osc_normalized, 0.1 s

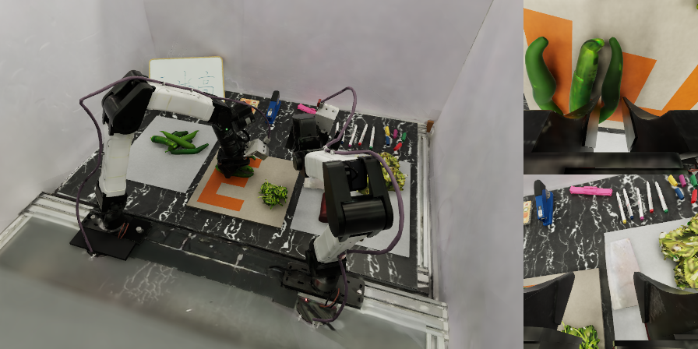R 360 -195 142, 93 -5 -37, -11 -98 -14, 88. L 286 55 26, 5 -24 -97, -97 -25 1, 29. Camera -427 -285 829, 66 21 -72, 30 -95 -1

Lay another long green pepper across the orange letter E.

[0.000, 0.000, 0.000, 0.000, 0.000, 0.000, -1.00, -0.016, 0.015, 0.058, 0.011, 0.014, -0.011, 0.34]
